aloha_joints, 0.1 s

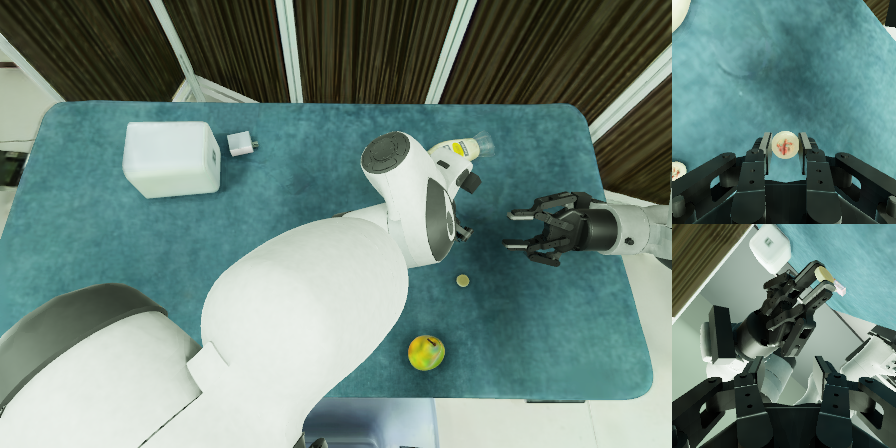R joints -36 37 4 -107 57 70 -59, 483 -288 206, -9 100 0, -71 -7 -70, 44. L joints -44 26 5 -114 -55 151 2, 505 -197 128, 5 -50 -86, -65 -67 36, 24. Camera 204 10 854, 37 3 -93, 9 -100 1
[-0.766, 0.451, 0.089, -1.991, -0.961, 2.640, 0.039, 0.28, -0.627, 0.642, 0.064, -1.872, 0.988, 1.228, -1.032, 0.52]

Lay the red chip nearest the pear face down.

[-0.674, 0.396, 0.021, -2.039, -1.154, 2.618, 0.237, 0.00, -0.608, 0.626, 0.081, -1.903, 1.019, 1.261, -1.031, 0.52]
